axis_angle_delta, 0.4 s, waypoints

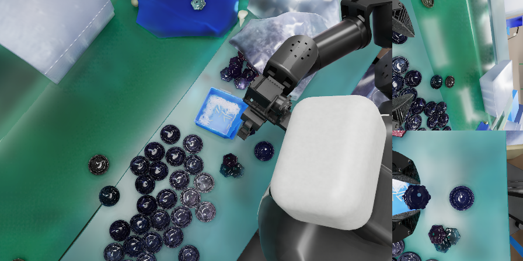R 195 -111 87, -6 11 -99, 7 99 11, 45. L 259 439 202, 74 -33 -59, -38 -92 3, 92. Camera 219 119 1098, 9 -13 -99, -81 -59 0

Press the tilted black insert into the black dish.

right position: -2.0 -4.0 -0.6; rotation: -0.39 0.23 0.89 13.3; gripper: 3.9
